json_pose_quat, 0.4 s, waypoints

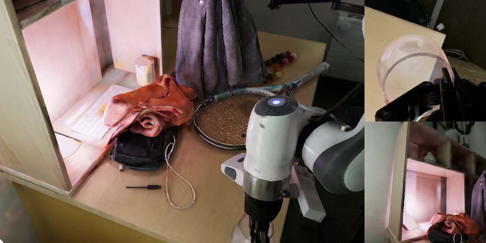R 517 330 82, 0 21 -98, 0 98 21, 6. Camera 648 722 761, 5 -76 -65, -100 -7 0
{"arm": {"position": [0.517, 0.330, 0.082], "rotation": [0.002, -0.002, -0.995, -0.104], "gripper": 0.006}}

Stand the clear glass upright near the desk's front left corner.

{"arm": {"position": [0.521, 0.329, 0.081], "rotation": [-0.002, -0.005, -0.994, -0.106], "gripper": 0.000}}
